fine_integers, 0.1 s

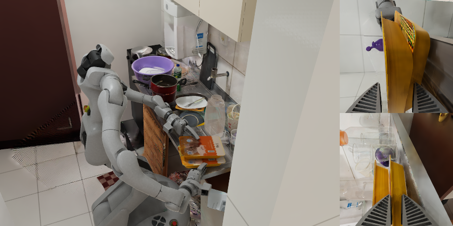R 409 -360 38, 74 65 -16, -13 -10 -99, 19. L 442 -179 61, 26 -95 -14, -3 14 -99, 60. Camera -221 -1446 1234, 30 77 -56, 93 -37 0
40886,-35993,3806,-16162,7344,-6111,1853,44240,-17897,6103,-2983,22265,-19334,5963

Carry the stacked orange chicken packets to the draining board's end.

40105,-36836,4046,-16147,7302,-6106,2042,43813,-16662,5931,-3049,22356,-19245,6206
